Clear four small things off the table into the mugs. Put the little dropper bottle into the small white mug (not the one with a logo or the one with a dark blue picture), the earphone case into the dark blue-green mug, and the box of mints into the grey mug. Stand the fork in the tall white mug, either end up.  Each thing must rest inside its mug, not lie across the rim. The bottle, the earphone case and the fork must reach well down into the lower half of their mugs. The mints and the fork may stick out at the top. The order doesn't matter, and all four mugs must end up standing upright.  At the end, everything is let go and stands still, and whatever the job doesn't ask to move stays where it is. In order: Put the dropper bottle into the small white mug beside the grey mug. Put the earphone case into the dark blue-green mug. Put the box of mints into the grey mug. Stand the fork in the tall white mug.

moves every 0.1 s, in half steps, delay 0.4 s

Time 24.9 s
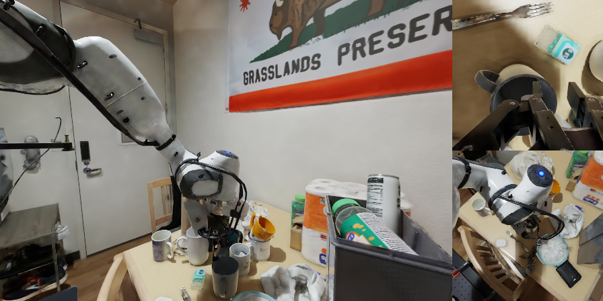C507 R491607386485598511462484591034e422472324

R418508459490536522500
R412510457488540526500
R426504465490532520500
R426508463488532520500
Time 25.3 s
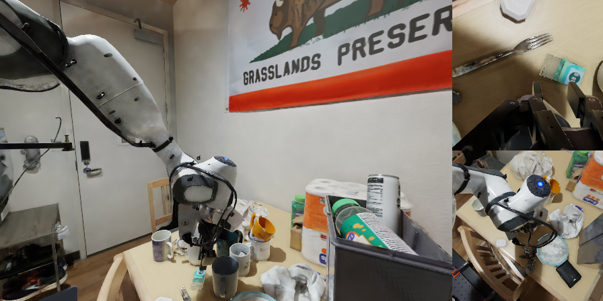C507 R483610380477597509477485596034e420471323

R426508465488532520500
R426508467488532520500
R434510471490528518500
R442510477492522514500
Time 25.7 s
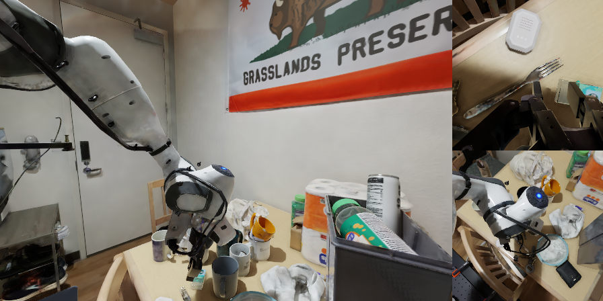C507 R475614374470595508492489599034e420470323

R450508483494518512500
R456508488494516510500
R460508492494516510500
R464508494496514508500
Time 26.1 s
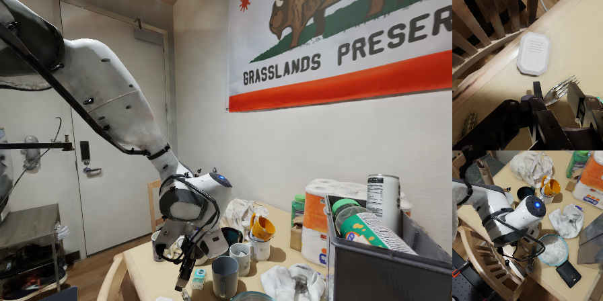C507 R468617370464593507504494600034e420470322

R466510494496514508500
R468510494496514508500
R470510494496512508500
R474506496496510506500
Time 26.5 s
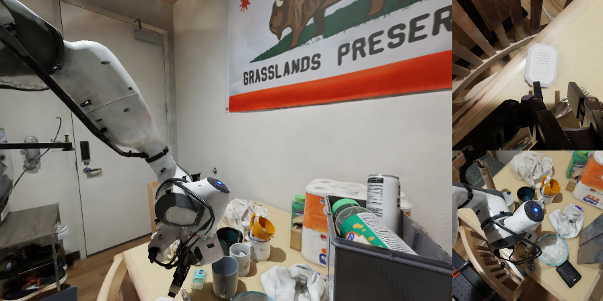C507 R464619367461592506509497600034e420470322

R478504500498510504500
R480500502498510504500
R482500502498508504500
R482500502498508504500
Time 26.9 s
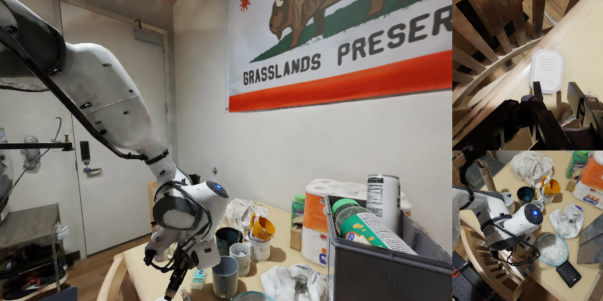C507 R462621366460591506511499599034e421471323

R482500502498508504500
R484498502498506504500
R488498500
R492496500
R496496500
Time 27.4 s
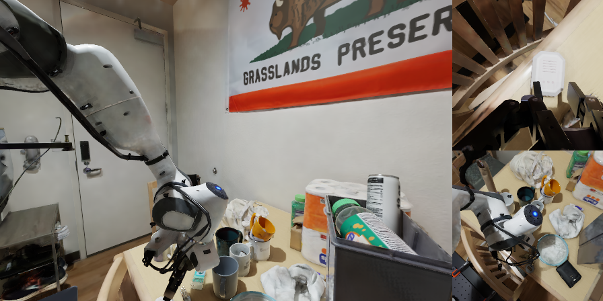C507 R461621366459591506513499599034e421471323

R498494500
R498494500
R500494500
R500494500
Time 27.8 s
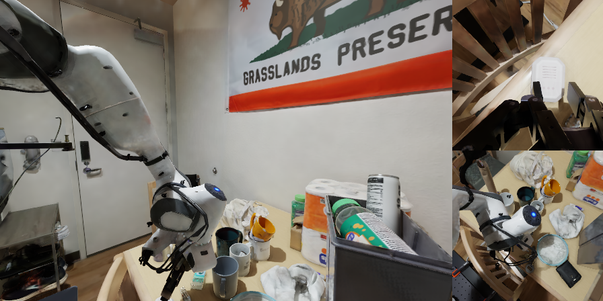C507 R460622366458591506515500599034e420471323

R502494500
R502496500
hold
hold
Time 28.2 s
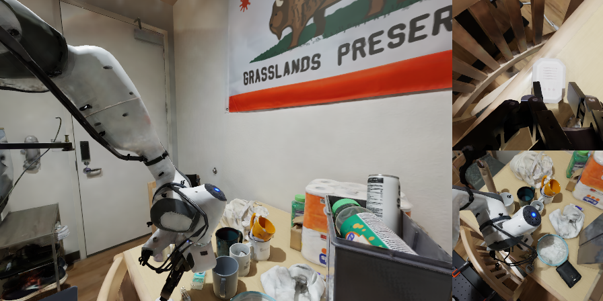C507 R459621366458590506515500599034e420471323

hold
hold
R502506500500502500528
R502512500502504498528
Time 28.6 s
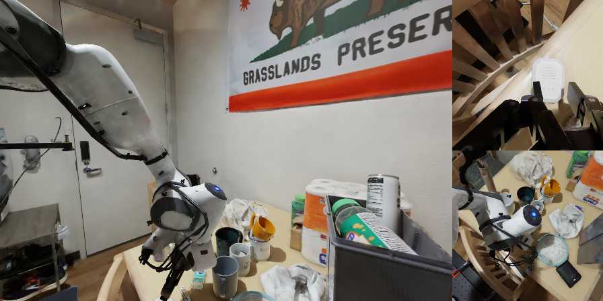C507 R460621366458590506515500599034e420471323

R504518502502506498525
R506524502500506498516
R506538500500506498507
R508550500
R508552500
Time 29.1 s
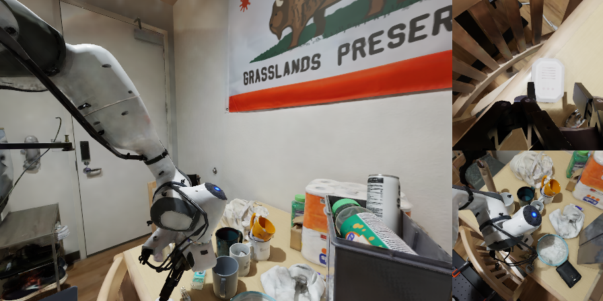C507 R460621366458590507516500599051e420471323

R510552502
R512548504
R514544506
R514542508
